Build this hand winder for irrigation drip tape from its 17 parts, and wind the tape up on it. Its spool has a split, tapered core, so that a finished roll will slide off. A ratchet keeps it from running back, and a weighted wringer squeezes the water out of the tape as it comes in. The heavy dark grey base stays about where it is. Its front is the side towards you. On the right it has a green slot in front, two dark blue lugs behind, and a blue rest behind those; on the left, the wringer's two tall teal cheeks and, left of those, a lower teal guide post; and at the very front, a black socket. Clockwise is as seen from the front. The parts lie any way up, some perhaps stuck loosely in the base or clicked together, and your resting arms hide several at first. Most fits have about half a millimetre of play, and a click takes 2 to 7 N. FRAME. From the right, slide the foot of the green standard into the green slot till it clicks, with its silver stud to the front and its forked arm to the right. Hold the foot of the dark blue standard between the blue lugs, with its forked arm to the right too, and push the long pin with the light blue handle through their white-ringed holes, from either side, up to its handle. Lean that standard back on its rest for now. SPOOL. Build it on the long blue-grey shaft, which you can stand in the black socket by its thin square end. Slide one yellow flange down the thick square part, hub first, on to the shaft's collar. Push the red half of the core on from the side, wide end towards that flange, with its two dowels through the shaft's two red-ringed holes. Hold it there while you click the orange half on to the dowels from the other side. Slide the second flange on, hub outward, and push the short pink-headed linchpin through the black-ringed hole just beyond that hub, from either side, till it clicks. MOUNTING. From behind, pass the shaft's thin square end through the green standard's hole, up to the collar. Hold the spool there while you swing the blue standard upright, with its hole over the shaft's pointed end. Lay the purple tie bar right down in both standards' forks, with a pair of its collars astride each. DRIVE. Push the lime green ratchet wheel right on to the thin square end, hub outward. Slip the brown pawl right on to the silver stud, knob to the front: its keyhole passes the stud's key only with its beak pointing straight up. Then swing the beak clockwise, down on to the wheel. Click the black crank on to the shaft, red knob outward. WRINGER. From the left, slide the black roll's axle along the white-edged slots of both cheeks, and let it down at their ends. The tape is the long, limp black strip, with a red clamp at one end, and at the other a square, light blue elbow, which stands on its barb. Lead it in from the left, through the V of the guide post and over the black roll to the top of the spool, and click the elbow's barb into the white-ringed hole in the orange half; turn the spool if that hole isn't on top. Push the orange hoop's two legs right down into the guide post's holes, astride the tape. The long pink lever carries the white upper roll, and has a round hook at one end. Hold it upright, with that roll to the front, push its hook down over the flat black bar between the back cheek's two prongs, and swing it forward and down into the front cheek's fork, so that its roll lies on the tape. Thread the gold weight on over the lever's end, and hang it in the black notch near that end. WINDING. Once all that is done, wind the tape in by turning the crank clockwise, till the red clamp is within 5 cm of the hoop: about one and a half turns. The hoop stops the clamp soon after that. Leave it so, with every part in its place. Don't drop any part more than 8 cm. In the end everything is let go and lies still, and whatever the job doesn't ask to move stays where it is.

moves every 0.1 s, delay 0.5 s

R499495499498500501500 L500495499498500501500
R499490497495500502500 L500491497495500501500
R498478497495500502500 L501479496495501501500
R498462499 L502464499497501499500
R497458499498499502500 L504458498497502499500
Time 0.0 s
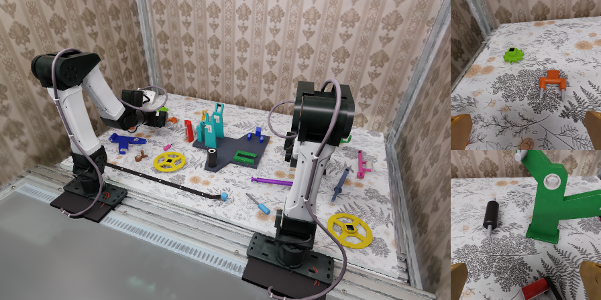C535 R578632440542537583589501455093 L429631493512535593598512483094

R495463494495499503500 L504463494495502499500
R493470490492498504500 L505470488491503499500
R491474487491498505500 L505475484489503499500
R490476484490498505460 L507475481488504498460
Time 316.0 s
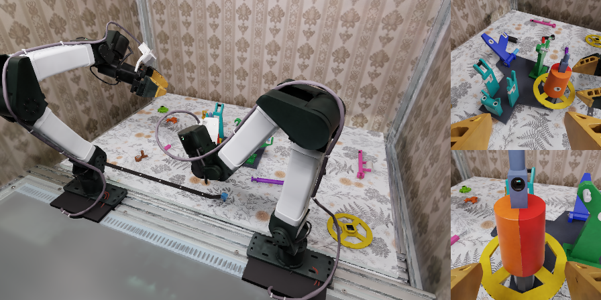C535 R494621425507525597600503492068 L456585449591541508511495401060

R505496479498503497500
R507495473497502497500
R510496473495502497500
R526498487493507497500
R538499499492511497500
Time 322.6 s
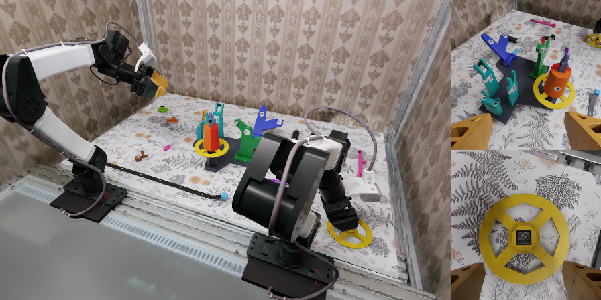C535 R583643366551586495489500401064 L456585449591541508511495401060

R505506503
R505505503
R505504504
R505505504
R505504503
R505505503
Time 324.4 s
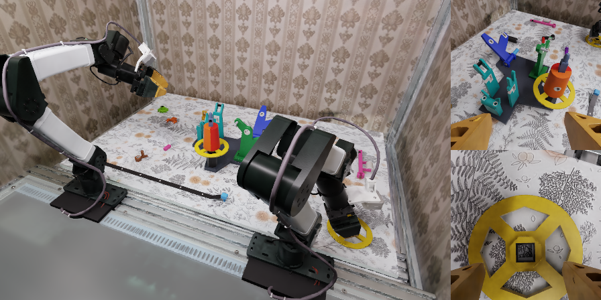C535 R587650366549587494489499401064 L456585449591541508511495401060

R506505502
R505504502
R504504501
R503504500499499499500
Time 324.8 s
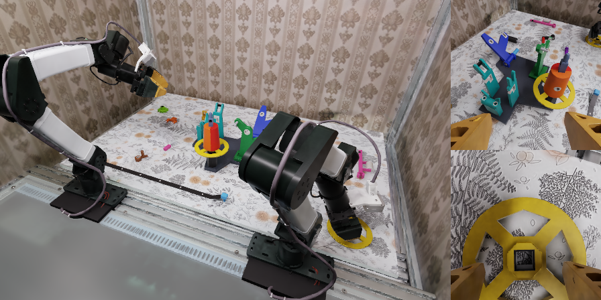C535 R588652366549587494489499401064 L456585449591541508511495401060

R502504499
R502502500
hold
hold
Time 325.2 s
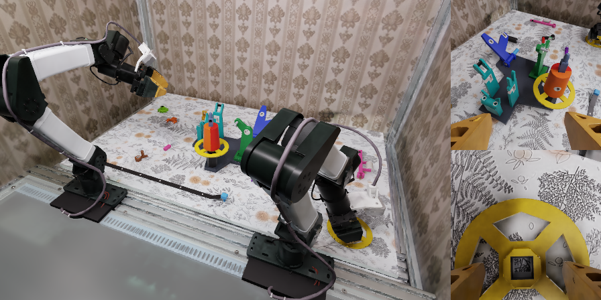C535 R589654365549587494489499401064 L456585449591541508511495401060

R500501498
R500501498
R500501498
R499501498
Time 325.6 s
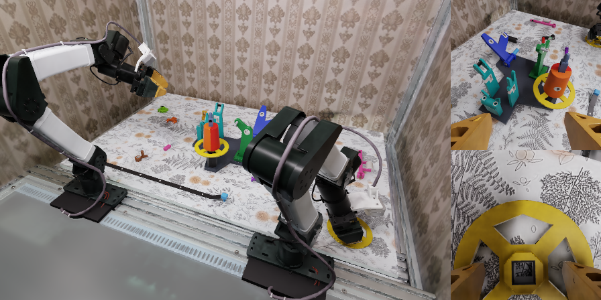C535 R589655366550587494489499401064 L456585449591541508511495401060

R499501498
R499501498
R499501498
R499501498
R498501498
R499501499
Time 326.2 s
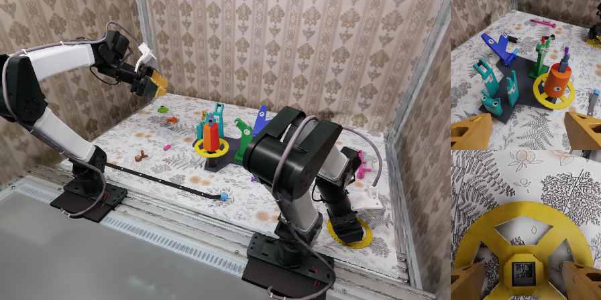C535 R590655366550586494489499401064 L456585449591541508511495401060

R498501499
R498501499
hold
R499501499
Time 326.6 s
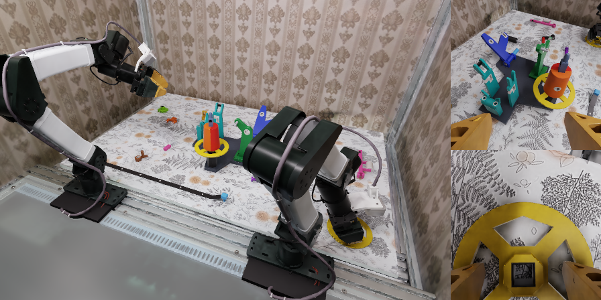C535 R590655366550586494489499401064 L456585449591541508511495401060

R499501498
hold
R499500499500500501460
R499500499500500501460
R499500500500500501460
R499500500500500501461
R499500500500500501461
R499500500500500501461
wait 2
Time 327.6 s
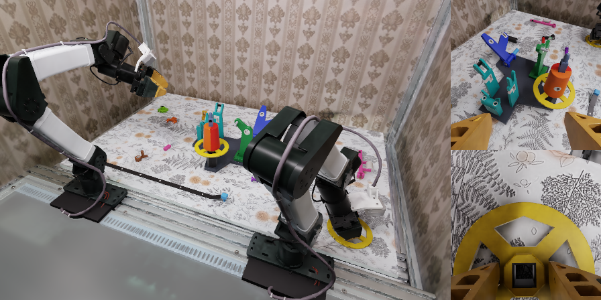C535 R590655366551586494489499401039 L456585449591541508511495401060

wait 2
R496494496498500502490
R493489493496500504490
R494474497496498504490
R499460504498497502490
R505447526502490498490
R507441545505485496490
R501446558505479497490
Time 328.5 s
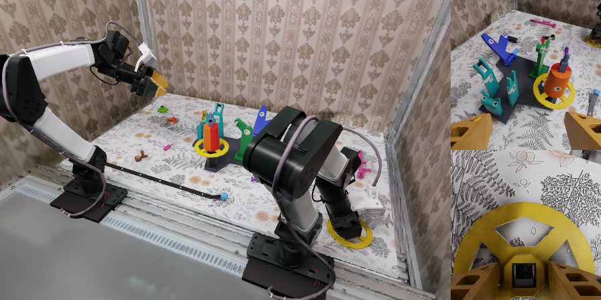C535 R589655365550586493489498401039 L456585449591541508511495401060

R496452562504477498490
R491462556503479499490
R489467550503481499490
R488469546504483498490
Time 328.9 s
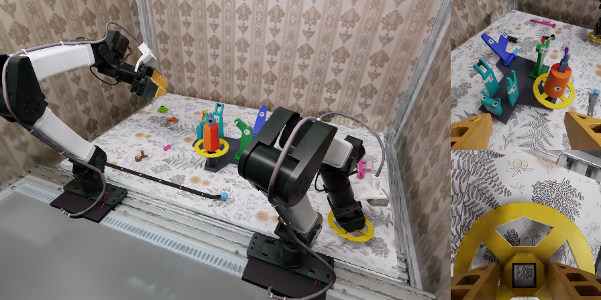C535 R588645366546588491494493400039 L456585449591541508511495401060

R493476534504488498490
R491475535505489498490
R488474537505488498490
R483469546506485498490
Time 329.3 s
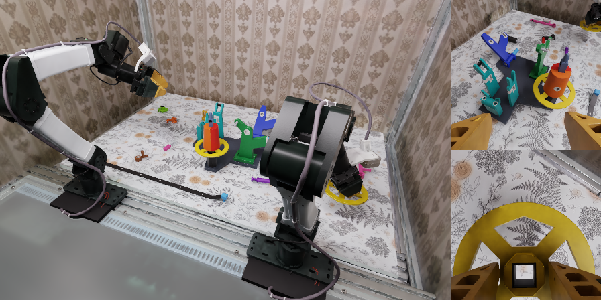C535 R586632383547588503517494402039 L456585449591541508511495401060

R489473537507489498490
R486474535507489498490
R482475535506488499490
R476472543505484499490
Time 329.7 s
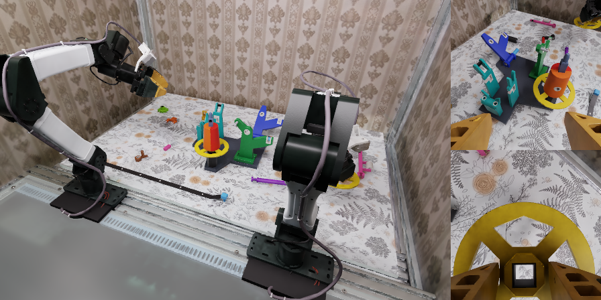C535 R583628392546589508530493405039 L456585449591541508511495401060

R483475536506488499490
R481475533506489499490
R476475533506488499490
R470472539506485499490
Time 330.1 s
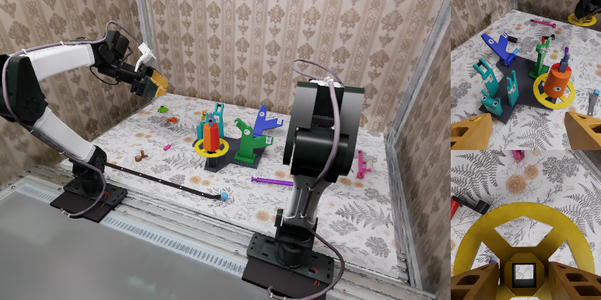C535 R578622401545588514542493409039 L456585449591541508511495401060

R478476532507489499490
R477477529507489500490
R472476529506488500490
R464473536506485500490
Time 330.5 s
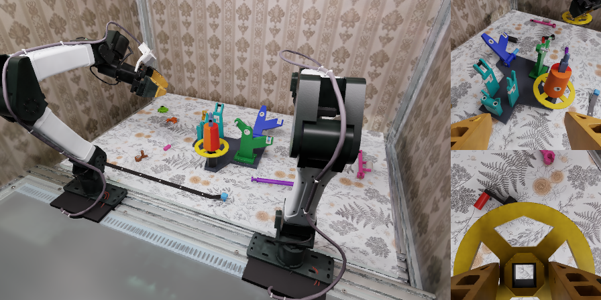C535 R572618409542589519553493416039 L456585449591541508511495401060

R472477530507489501490
R471478526507489501490
R468478524506489501490
R459474530506485501490
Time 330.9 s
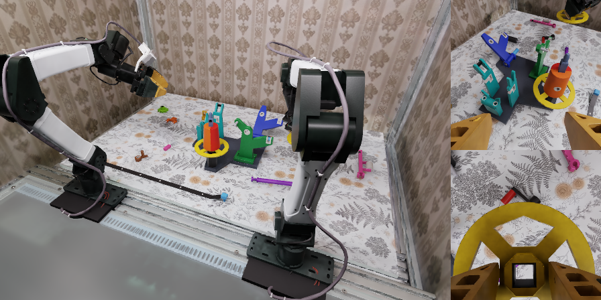C535 R565614416540588525563493423039 L456585449591541508511495401060

R468478526507489501490
R468479522506489501490
R464479520506489501490
R455476523506486502490
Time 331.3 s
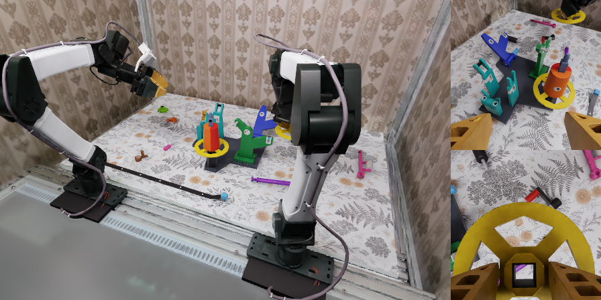C535 R556610422536589529572494431039 L456585449591541508511495401060

R465479520507489502490
R466480517506490502490
R463480515506489502490
R452477518506486502490
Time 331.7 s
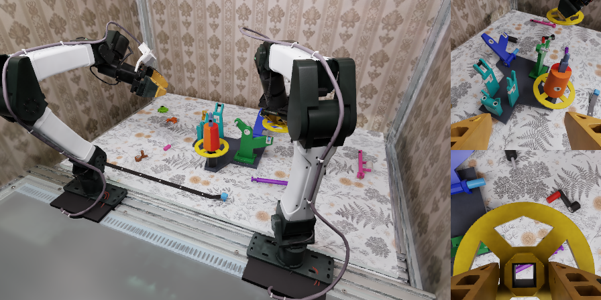C535 R546606427532589534580494440039 L456585449591541508511495401060

R462480515506489502490
R463481512506489502490
R461482510505489502490
R451479510505486503490
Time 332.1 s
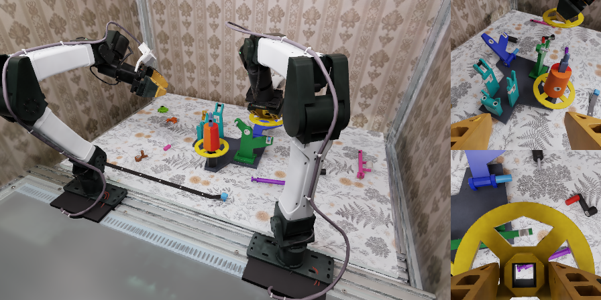C535 R536603430528588538586494450039 L456585449591541508511495401060

R460481510506489503490
R461482509507490504490
R460481509507490504490
R450478511508488505490
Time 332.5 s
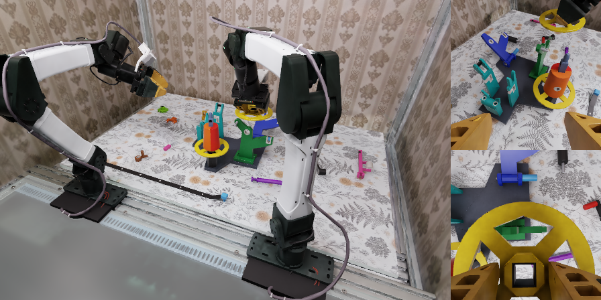C535 R525600432523588541592495461039 L456585449591541508511495401060

R455479511508489505490
R458483506508490505490
R463486503508491505490
R463487502508491505490
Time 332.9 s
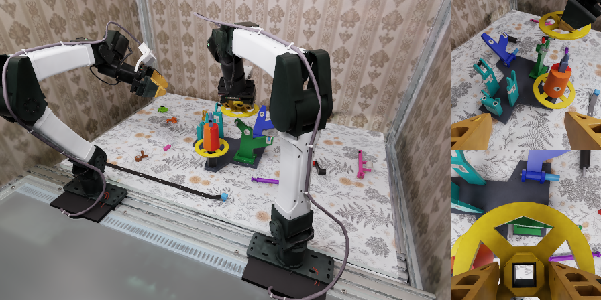C535 R515597433518588544596495471039 L456585449591541508511495401060

R468487505508493506490
R475492508507495505490
R478496509507497505490
R479499510507497505490
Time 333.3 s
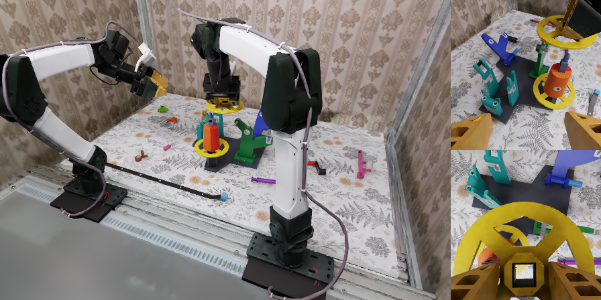C535 R503595434512587547598497481039 L456585449591541508511495401060

R479501509506497505490
R482501509506497505490
R483500509506498505490
R483501508505498504490
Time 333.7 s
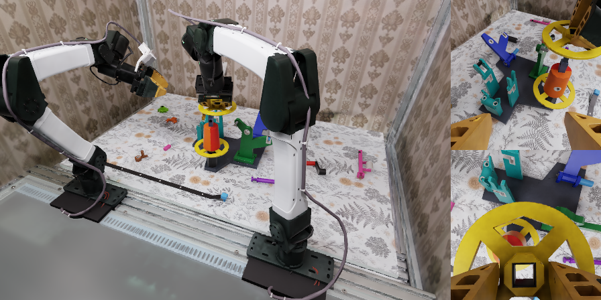C535 R499595432509587548599497487039 L456585449591541508511495401060

R483499508505498504490
R483496508506498505490
R484496509506498505490
R485495509506498505490
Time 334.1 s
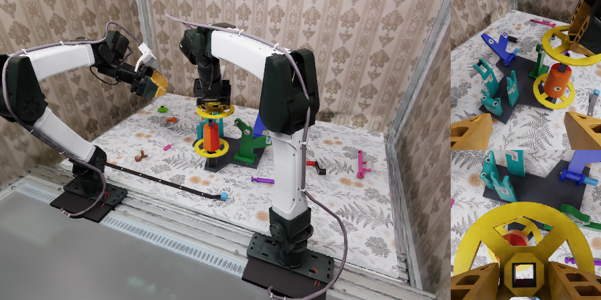C535 R497598431509588547599496488039 L456585449591541508511495401060

R484494509506498505490
R485493509506498505490
R485493509506498505490
R486494508506499505490
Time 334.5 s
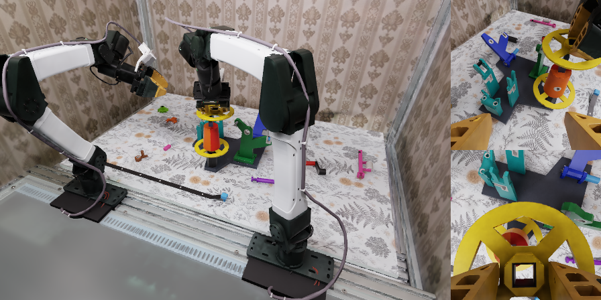C535 R497599431509588547599495489039 L456585449591541508511495401060

R489495507505499504490
R494496505503500503490
R498498503
hold
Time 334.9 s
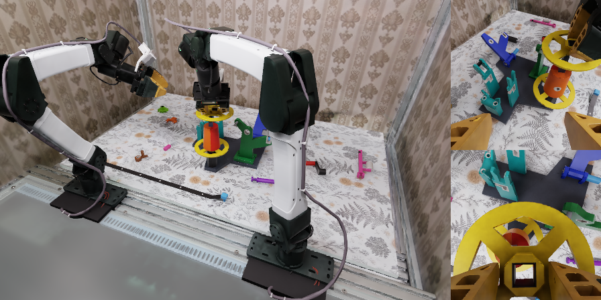C535 R496599431509588547599496489039 L456585449591541508511495401060

hold
hold
hold
R501499500501501500490
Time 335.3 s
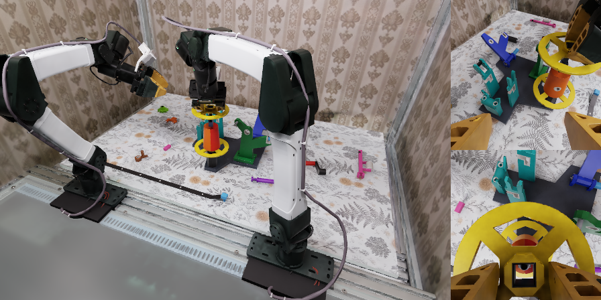C535 R493598433505586551600500491039 L456585449591541508511495401060

R501498500502501501490
R501501500
R501503499
hold
R500498500
R499497500502501502490
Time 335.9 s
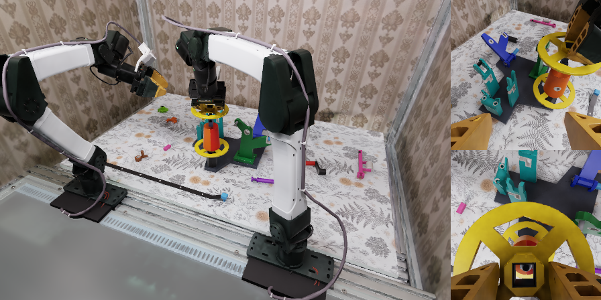C535 R493598433504586551600500491039 L456585449591541508511495401060

R500497500
R500499499
R501501498
R501502498
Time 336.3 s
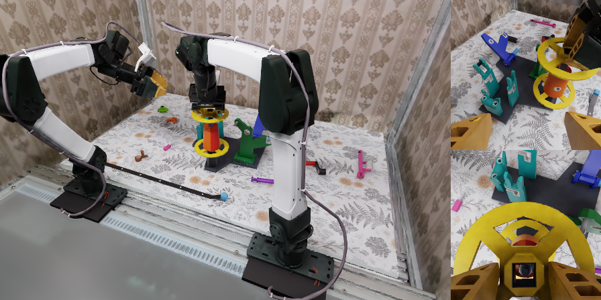C535 R493602433505586550600499491039 L456585449591541508511495401060

R501500499
R500497500503501502490
R500496500503501502490
R500495500503501502490
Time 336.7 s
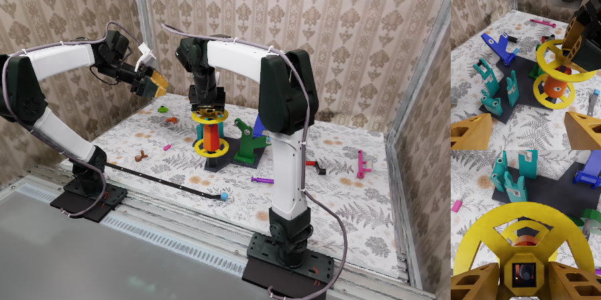C535 R493603433505586550600499491039 L456585449591541508511495401060

R500497499503501502490
R500498499503501502490
R500498499503501502490
R500497500504501502490
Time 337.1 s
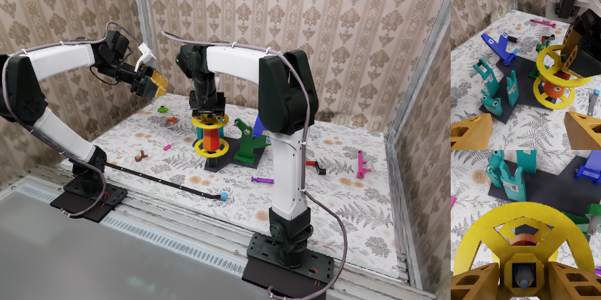C535 R493607433506587549600498491039 L456585449591541508511495401060

R500495500504501503490
R500496500504501502490
R500495500504501503490
R500495499503501502490
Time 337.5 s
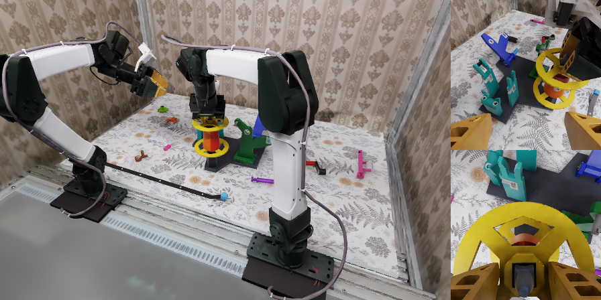C535 R493609433506587549600498491039 L456585449591541508511495401060

R501498498
R501500497
R502503496500500501490
R501505496
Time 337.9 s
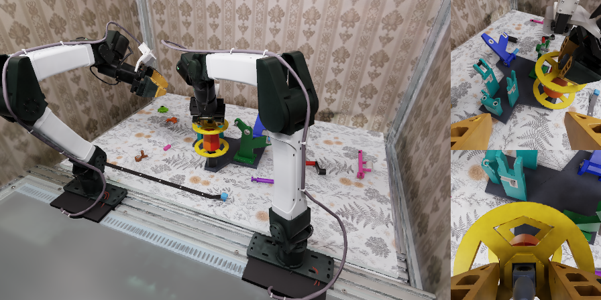C535 R493612433506587549600498491039 L456585449591541508511495401060

R501506496
R500500500
R500500500500500500490
hold
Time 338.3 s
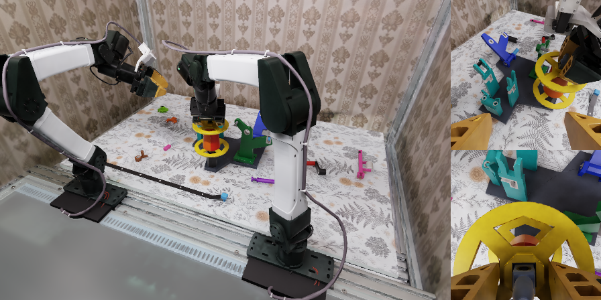C535 R493612433506586550600499491039 L456585449591541508511495401060

hold
R500500500500500500515
R500500500500500500515
R500500500500500500514
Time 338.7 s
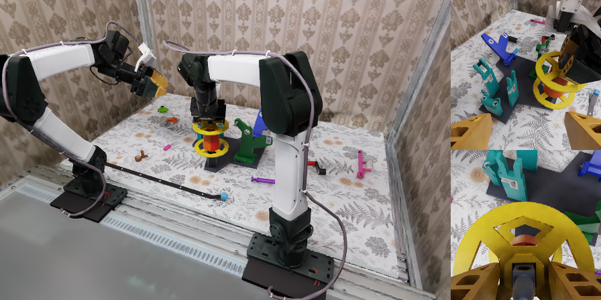C535 R493612433505586551600500491039 L456585449591541508511495401060

hold
hold
hold
hold
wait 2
